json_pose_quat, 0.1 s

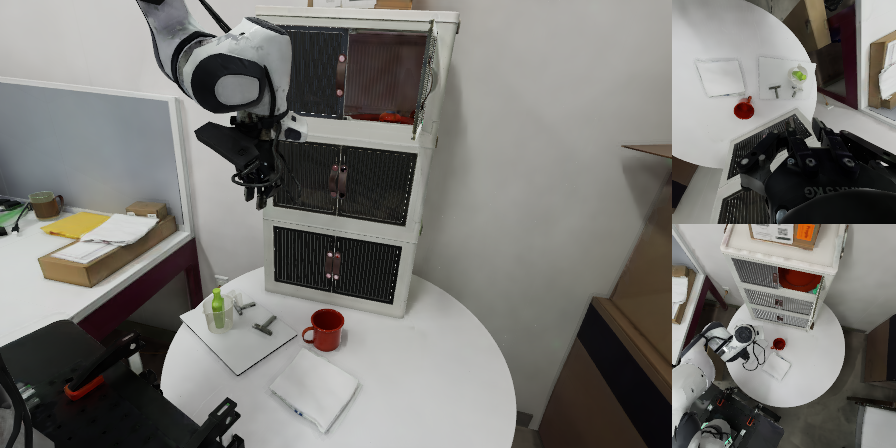R 527 127 422, 15 24 -96, 10 96 26, 33. Camera 18 -353 685, 80 43 -41, 50 -86 6
{"arm": {"position": [0.527, 0.127, 0.422], "rotation": [0.070, 0.059, 0.988, 0.128], "gripper": 0.033}}

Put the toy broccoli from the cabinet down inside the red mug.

{"arm": {"position": [0.520, 0.089, 0.510], "rotation": [0.155, 0.021, 0.984, 0.080]}}
